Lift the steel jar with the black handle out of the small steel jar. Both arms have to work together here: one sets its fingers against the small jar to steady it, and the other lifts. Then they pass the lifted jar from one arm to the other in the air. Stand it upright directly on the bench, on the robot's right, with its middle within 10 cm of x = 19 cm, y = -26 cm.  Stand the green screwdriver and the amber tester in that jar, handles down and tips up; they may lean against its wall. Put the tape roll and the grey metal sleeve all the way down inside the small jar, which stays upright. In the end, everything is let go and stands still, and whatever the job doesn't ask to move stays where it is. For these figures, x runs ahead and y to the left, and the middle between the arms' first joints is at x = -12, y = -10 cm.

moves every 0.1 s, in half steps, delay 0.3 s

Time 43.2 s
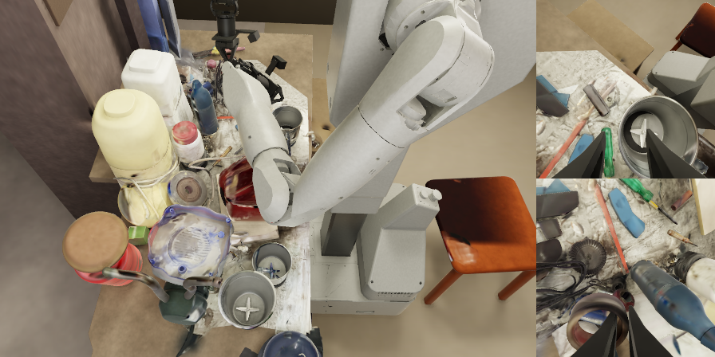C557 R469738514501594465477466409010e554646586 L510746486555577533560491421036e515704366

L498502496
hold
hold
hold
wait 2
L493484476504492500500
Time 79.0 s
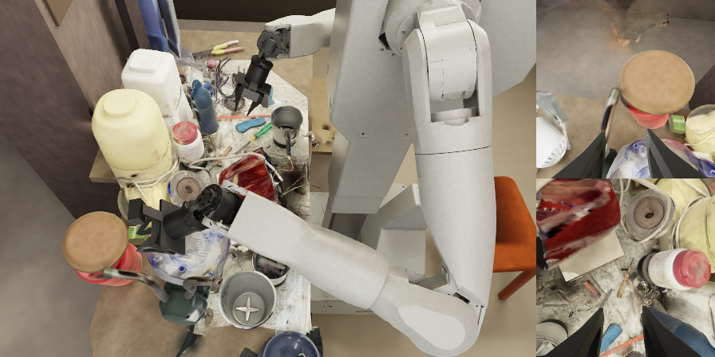C557 R482729451462586465408469524034e588712527 L434701338418557491489500599036e576687299

R476570495498524492500
R474568499500524494500
R480540502500516496500e516514418
R478540507502514496500e516514406
R476552499500518496500
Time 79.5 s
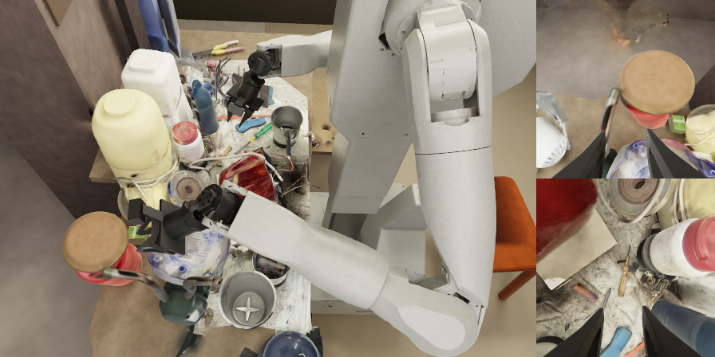C557 R475745453460588475414473543034e594717509 L434701338418557491489500599036e576687299

R476562489498518496500
R484544494498512496500e504504418
R486534500500508498500e506502420
R486532496498506500500
R490530484496504498500
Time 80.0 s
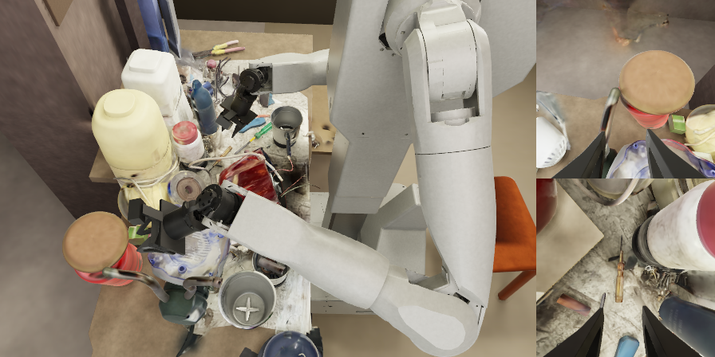C557 R469758456461590483419475552034e595719493 L434701338418557491489500599036e576687299

R494528492
R490520498e497500464
R488512500e497498462
R490510494500504500500
R492512492
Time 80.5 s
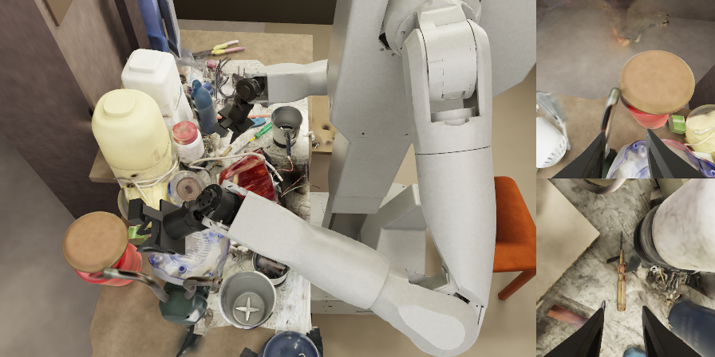C557 R467765456461591484420476555034e595719483 L434701338418557491489500599036e576687299

R492512496
R490510500
R490504500
R492498498
R494494498
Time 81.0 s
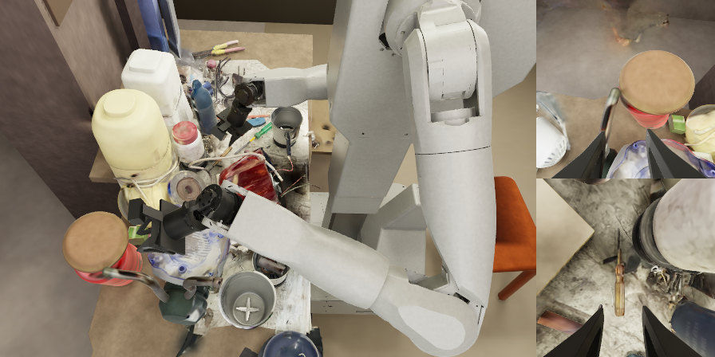C557 R466769456461591485421476556034e595719478 L434701338418557491489500599036e576687299

R494494498
R494496498
R494496498
R494496498
R496496500
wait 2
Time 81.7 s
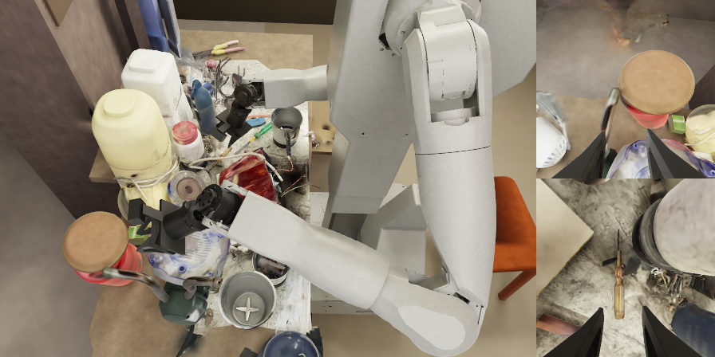C557 R466769455461591485421475556034e594719478 L434701338418557491489500599036e576687299

hold
R494530496
R488558492
R494548492
R496546492
R490554492e484504510
R490550494e482504516
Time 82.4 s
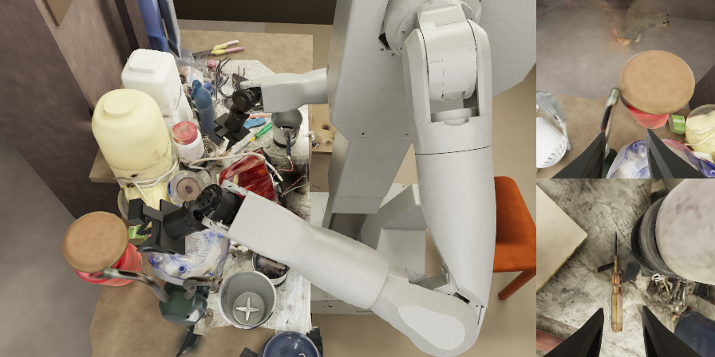C557 R464777455461591485421475556034e593719477 L434701338418557491489500599036e576687299

R498536500
R496522504502498500485
R494518500500500502485
R494510500500500502473
R502508500500500498482e496502514
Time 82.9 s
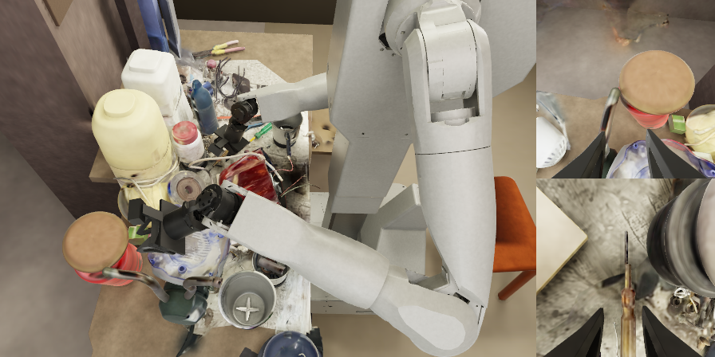C557 R462785453461591485421475556027e590720477 L434701338418557491489500599036e576687299

R502504500500500498488e496502514
R502504504502500498488
R502502504502500500488
R506474506
R510444506
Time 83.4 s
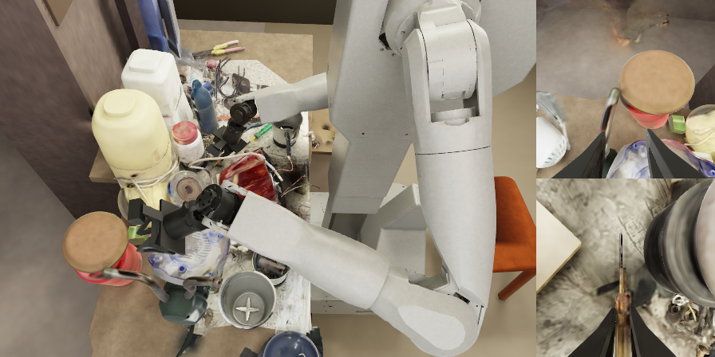C557 R461786453460590484421475557013e589720478 L434701338418557491489500599036e576687299

R512424506
R510422504
R510456502
R506486502
R504502500
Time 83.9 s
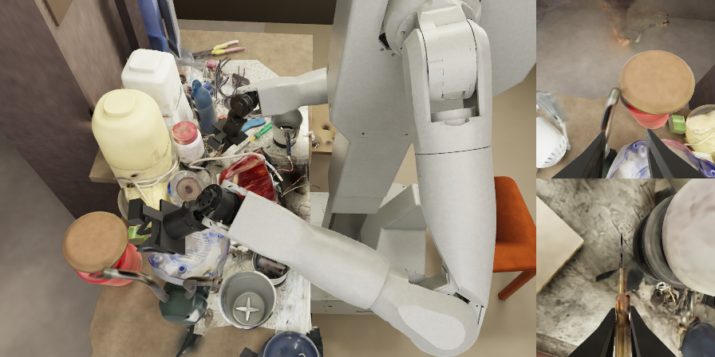C557 R462774454460590484422475557013e591720481 L434701338418557491489500599036e576687299

R506504500
R504502500
hold
hold
hold
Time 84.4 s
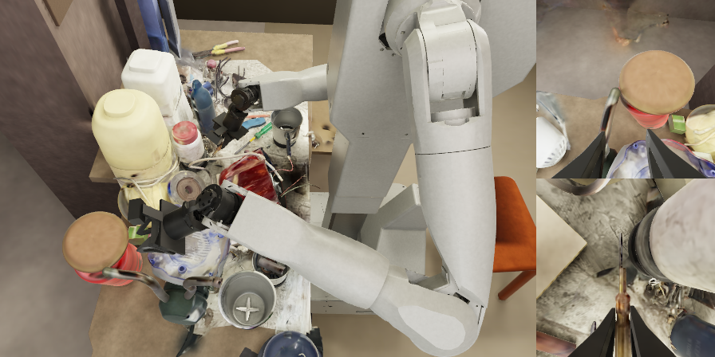C557 R463771454459590484422475557013e592720483 L434701338418557491489500599036e576687299

hold
R515472532500484498490
R530442563500468498490
R538426593502458500490
R539426613506460502490
R546444597504462500490
R550460581502466500490
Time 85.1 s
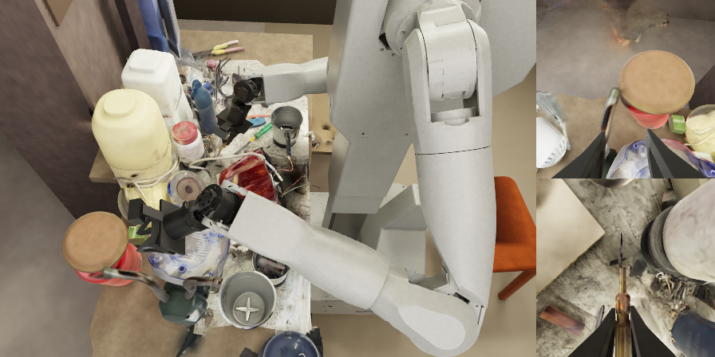C557 R468765460465591477413477544013e594719494 L434701338418557491489500599036e576687299

R548474571502474500490
R529488541502486500490
R531492535500486500490
R539488541498480502490
R547486561500478500490
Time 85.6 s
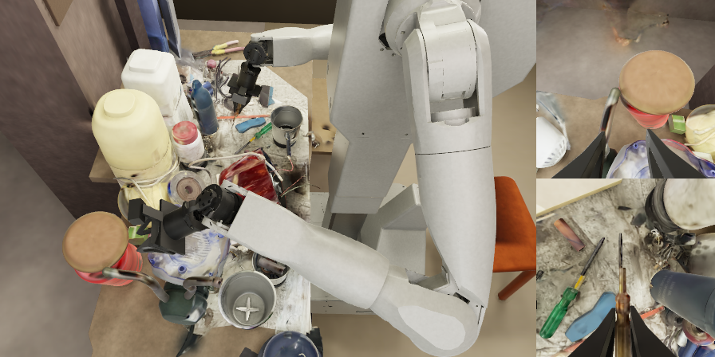C557 R478756481471592473405476522013e600713518 L434701338418557491489500599036e576687299

R531496551504488500490
R533496539502486500490
R539492539498480502490
R549492555500478500490
R531498549504488500490
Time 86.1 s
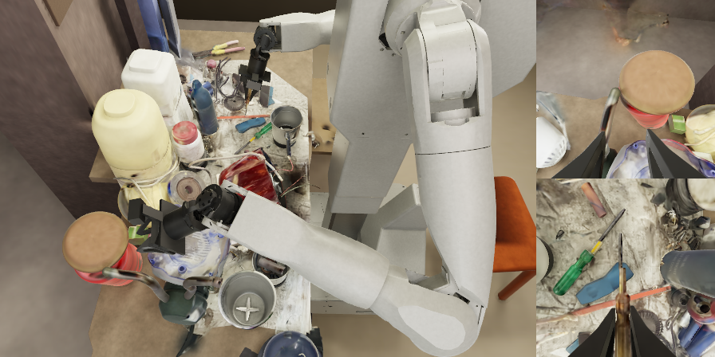C557 R485754489474591468403476508013e606707528 L434701338418557491489500599036e576687299

R533502537500486500490
R541502539498480502490
R553504557500478500490
R535506547504486500490
R535510535500484500490
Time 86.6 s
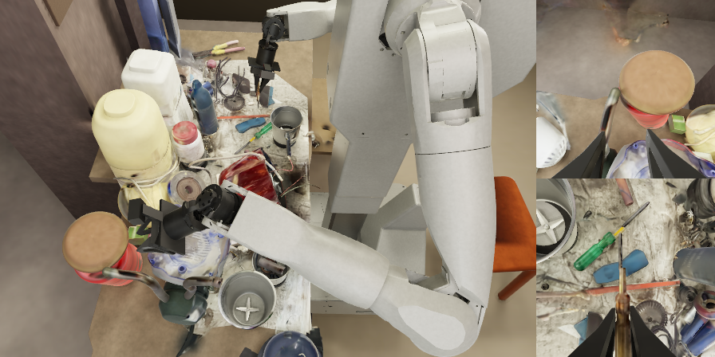C557 R495752499479590462403475493013e613700537 L434701338418557491489500599036e576687299

R541512537498476502490
R551518547500474498490
R551532555502472498490
R549538543500470500490
R537530531500476498490
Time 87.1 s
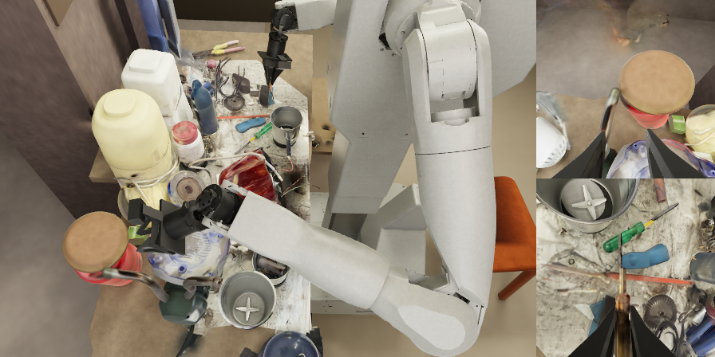C557 R506755510486591460406475475013e619691545 L434701338418557491489500599036e576687299

R537540527502476496490
R535550523500472500490
R528544517500476500490
R524548517500480498490
R522558515500480500490
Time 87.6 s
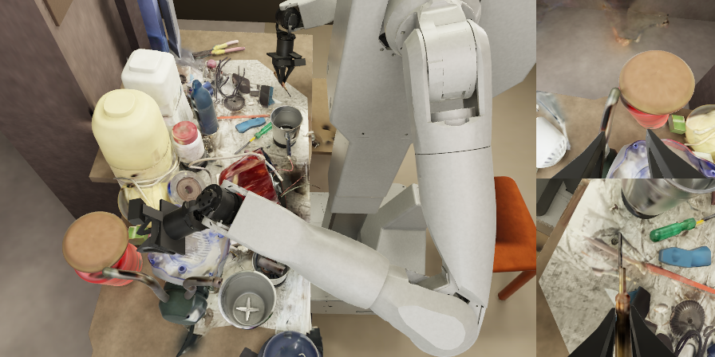C557 R515764518496591458415474454013e620684552 L434701338418557491489500599036e576687299

R516548510498484500490
R504552508500492500490e474502513
R496562504e468508511
R490540506
R490518508
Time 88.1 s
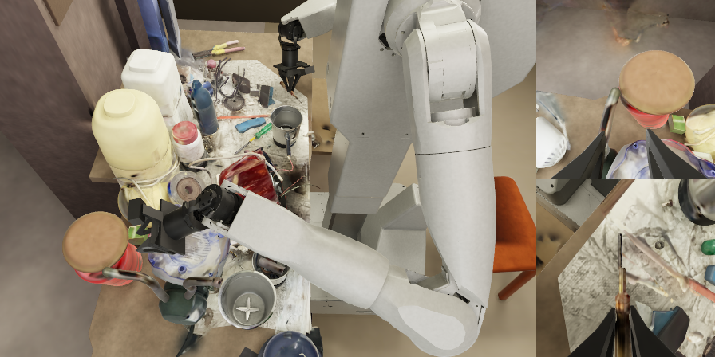C557 R522778521503590457422476443013e618684554 L434701338418557491489500599036e576687299

R490510504
R492514500e480494518
R492516498e476492521
R496508504500498498514
R492502510502500500514
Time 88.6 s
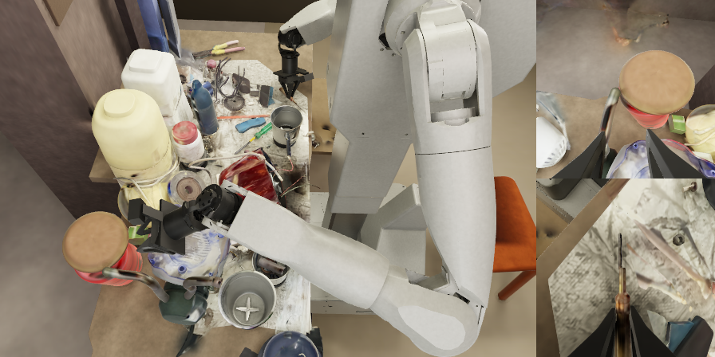C557 R521785520503590457422475442013e614684556 L434701338418557491489500599036e576687299

R494500506502500500512
hold
R496500502
hold
hold
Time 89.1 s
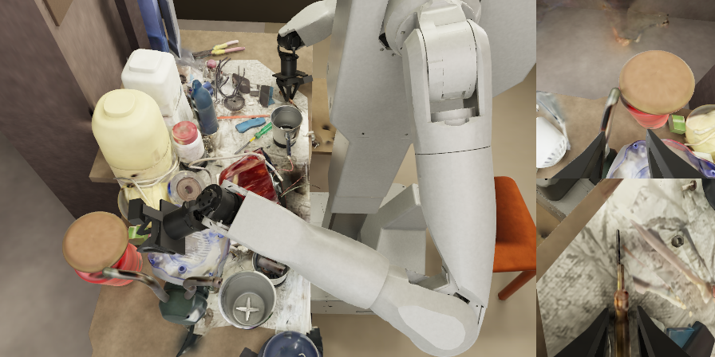C557 R520786520503590457423475442025e612683558 L434701338418557491489500599036e576687299

R500478504506502502500
R502458506510502504500
R512456494522502509500
R520468484532502511500
R523476469534504511500e536484491
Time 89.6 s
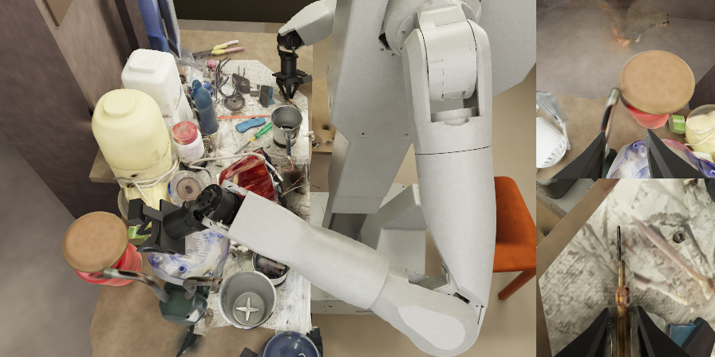C557 R520783522502592461422477442025e614682558 L434701338418557491489500599036e576687299

R529482459532504509500e532492487
R525482465532502511500
R517480470532504513500
R517480468532504511500
R519480464532504511500
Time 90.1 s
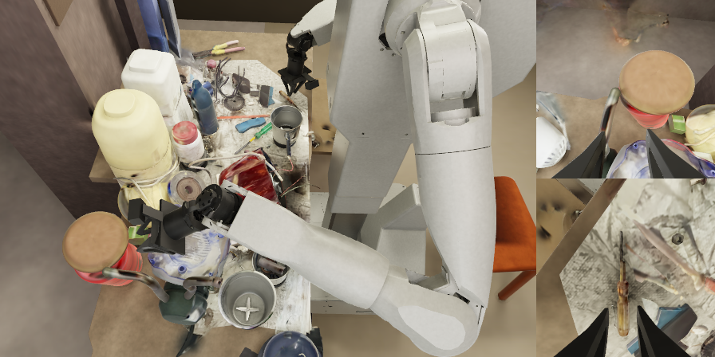C557 R523777519491599493422488438025e621679557 L434701338418557491489500599036e576687299

R517478466532504513500
R513478468532506513500e502516482
R507488476518504508500e494510494
R494494488
R484494508
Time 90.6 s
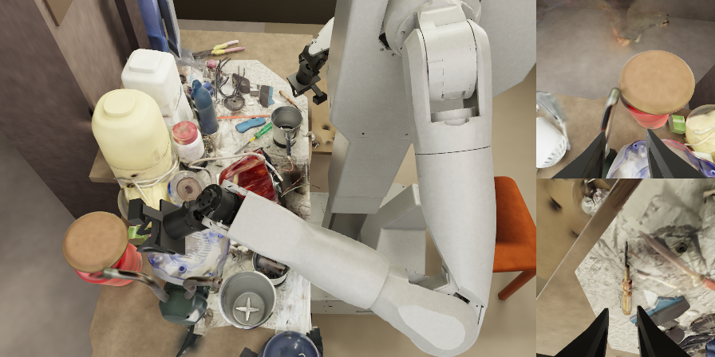C557 R529772513481595526420500440025e626681552 L434701338418557491489500599036e576687299

R490496502
R496498498
hold
hold
R498528502498498500500
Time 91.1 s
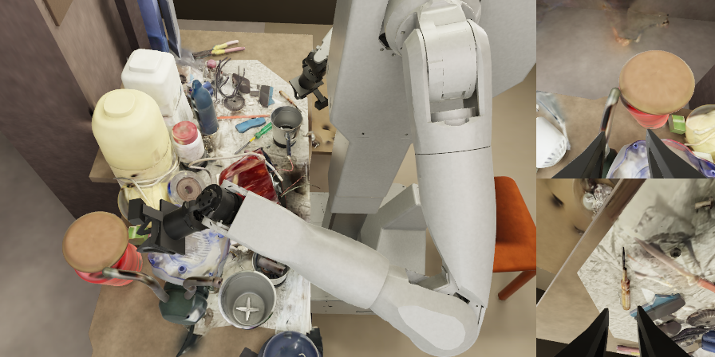C557 R528771511480594528420500440025e625683551 L434701338418557491489500599036e576687299

R494556504
R494568508500498498500
R498566502500498498500e482522490
R496546500e484514496
R494528504
R496520504
R496520502
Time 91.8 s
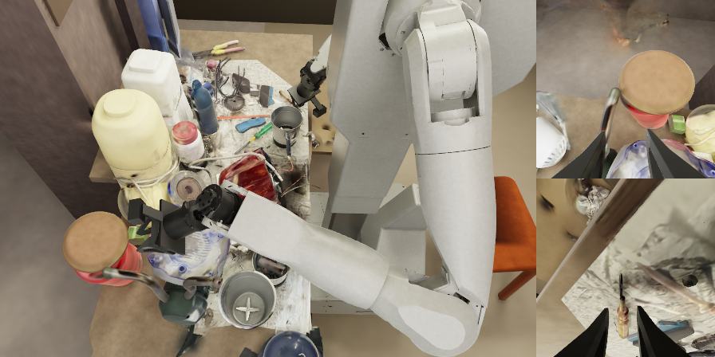C557 R527785511479594526422500438025e622686549 L434701338418557491489500599036e576687299

R498512502500500500475
R500504498500500500475
R506504502502502498488
R508504502502502498493
R508504502502502498493
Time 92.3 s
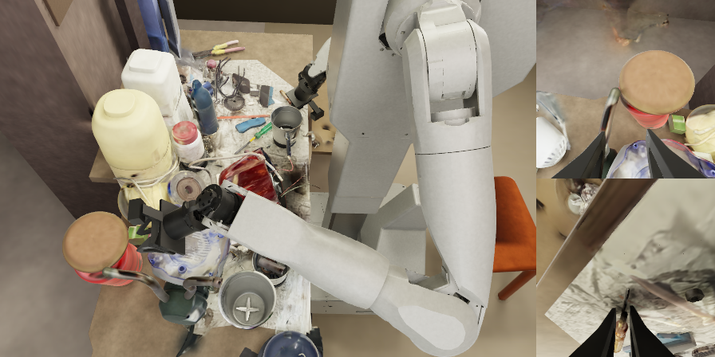C557 R525787512477594526422498438008e621687549 L434701338418557491489500599036e576687299

R508504502500500498493
R508474498
R508444496
R510426492
R500418494
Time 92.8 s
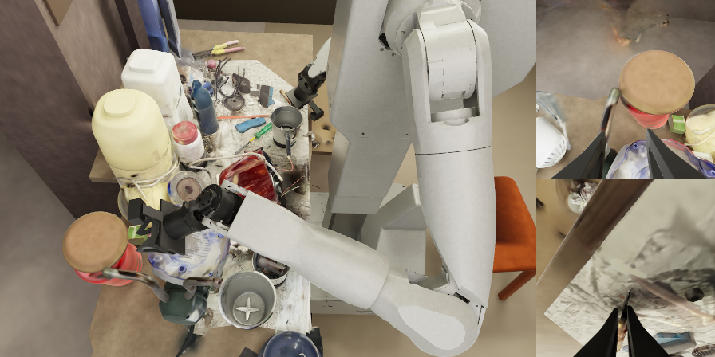C557 R526787513479594527421500438008e621686549 L434701338418557491489500599036e576687299

R500450498e495476528
R500480496e492486518
hold
R496498498
R494496498
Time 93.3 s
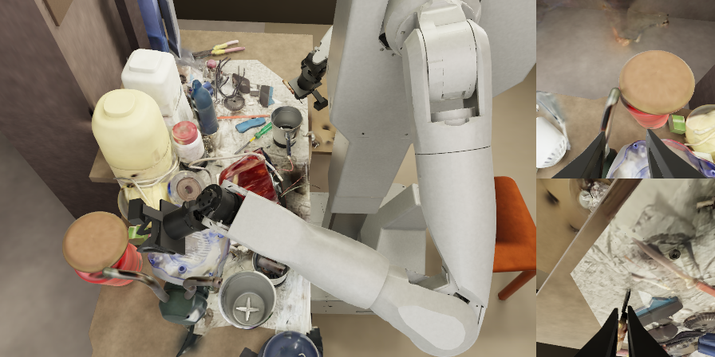C557 R527773512479594527422500438008e622682554 L434701338418557491489500599036e576687299

R496498498
R496498498
R496498498
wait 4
R502474480486502494493
R501448458472504489493
R499432450466502487493
R503432452468500487493e487478530
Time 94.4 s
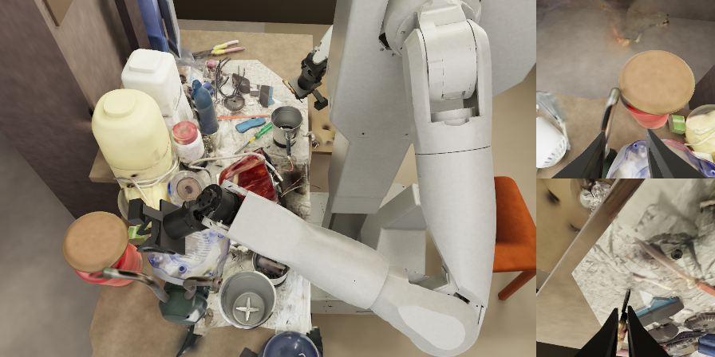C557 R528773510481595523421499439008e621680556 L434701338418557491489500599036e576687299

R511438450468500483493e485478530
R507436454468498485493
R501436456468500487493
R505440454466502485493
R509446456466500485493
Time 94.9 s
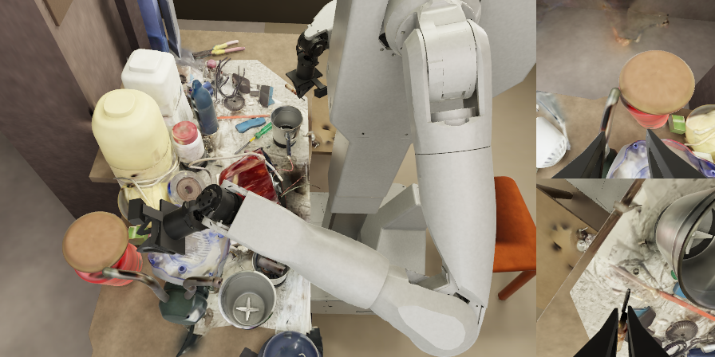C557 R528756497494600492418491443008e619677560 L434701338418557491489500599036e576687299

R505450460466500485493e492494508
R503454462466502485493e490498508
R501458466468502485493
R495462474468500487493
R495464474466500487493
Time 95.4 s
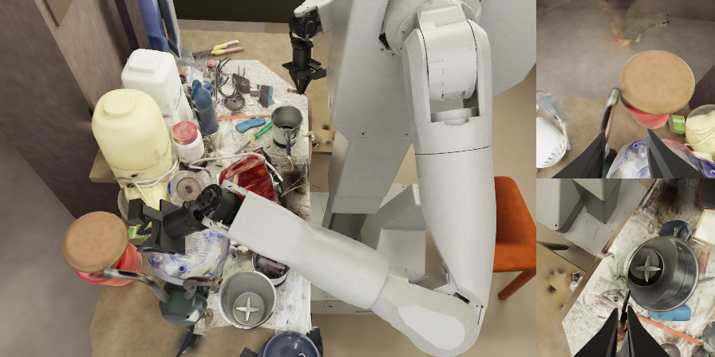C557 R529742485506592461415484449008e618677561 L434701338418557491489500599036e576687299

R495472478466502487493
R496476480466502487493
R496480482468502487493
R494484484468502487493
R492484486466502487493
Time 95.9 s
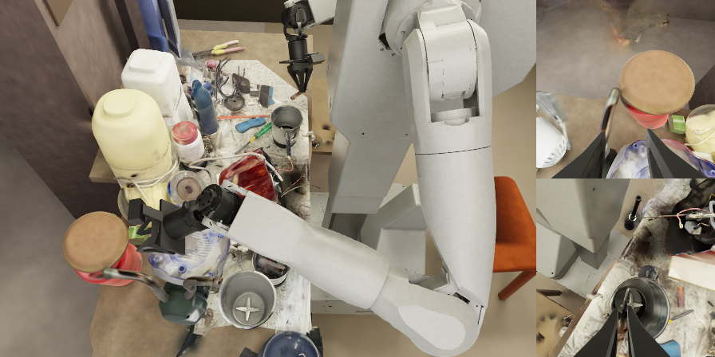C557 R528733478516574435413480456008e616679560 L434701338418557491489500599036e576687299

R492486486466502485493
R492496486466502487493
R492504486466502487493
R494538492476502491493
R494564496486502494493
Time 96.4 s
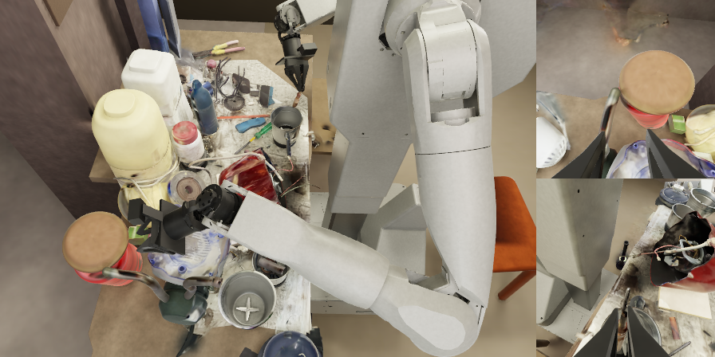C557 R526728474522549416409479464008e614683557 L434701338418557491489500599036e576687299

R494578500494500498493e482526482
R494576500e480524484
R492544504
R490540504
R494552502
